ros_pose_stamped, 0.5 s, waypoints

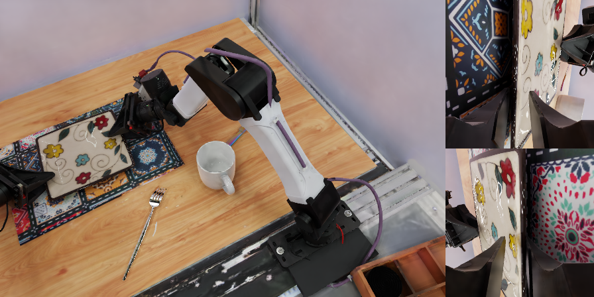R 466 -5 24, 49 76 -42, -1 -48 -88, 23. L 415 185 24, 57 -72 -39, 3 -46 89, 23. Camera -147 -38 721, 51 -23 -83, -46 -89 -4
right_pose: {position: {x: 0.4656, y: -0.0051, z: 0.0241}, orientation: {x: -0.832, y: 0.134, z: -0.214, w: 0.494}}
right_gripper: {position: 0.0233}
left_pose: {position: {x: 0.4147, y: 0.1850, z: 0.0243}, orientation: {x: 0.818, y: 0.167, z: 0.246, w: 0.493}}
left_gripper: {position: 0.0235}

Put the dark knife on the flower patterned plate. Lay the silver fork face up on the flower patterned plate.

right_pose: {position: {x: 0.4543, y: -0.0981, z: 0.0938}, orientation: {x: -0.862, y: 0.217, z: -0.212, w: 0.406}}
right_gripper: {position: 0.0295}
left_pose: {position: {x: 0.3579, y: 0.1832, z: 0.0786}, orientation: {x: 0.881, y: 0.044, z: 0.243, w: 0.404}}
left_gripper: {position: 0.0237}
